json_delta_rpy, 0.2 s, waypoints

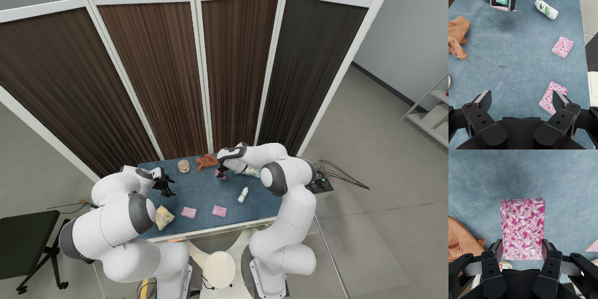R 547 -9 111, 2 52 -85, -98 16 7, 53. L 408 269 181, 12 -60 -79, -96 -26 5, 85. Camera -124 -23 1151, 65 -3 -76, -6 -100 -1

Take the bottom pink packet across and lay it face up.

{"right": {"position": {"x": -24.3, "y": 1.6, "z": 51.5}, "rotation": {"roll": 18.3, "pitch": -2.3, "yaw": 4.2}, "grip": 0.51}, "left": {"position": {"x": 30.0, "y": -67.2, "z": 9.3}, "rotation": {"roll": -16.5, "pitch": -4.1, "yaw": -1.9}, "grip": 0.99}}
